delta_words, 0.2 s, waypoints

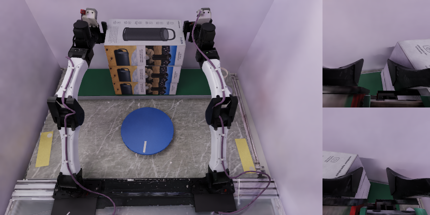R 178 589 865, -19 -1 98, 98 0 19, 80. L -281 615 852, 9 8 99, 100 -2 -9, 80. Camera 956, 4 83 55, 100 -5 0

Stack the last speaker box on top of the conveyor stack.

R left 30 near 9 ccw 2 open 5 L right 30 up 1 near 7 cw 2 open 5
